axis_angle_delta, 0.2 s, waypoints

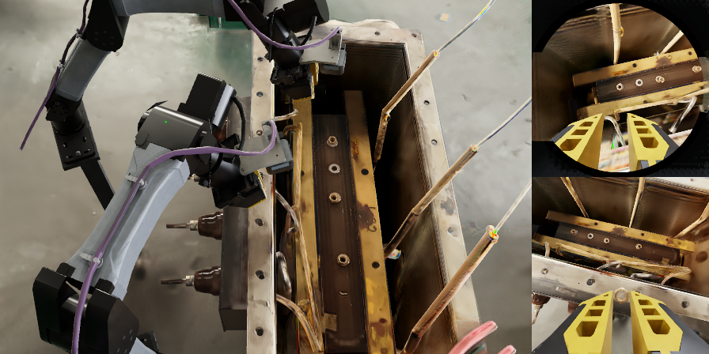R 283 -128 925, 54 -10 -83, -15 -99 2, 16. L 469 64 876, 40 -29 -87, -57 -82 1, 27. Camera 127 -543 1702, 19 47 -86, 93 -38 0

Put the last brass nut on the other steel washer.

right position: 4.7 1.8 -0.3; rotation: 0.01 0.08 1.00 5.5; gripper: 0.0
left position: -2.0 2.3 2.8; rotation: -0.09 -0.50 0.86 2.9; gripper: 2.7
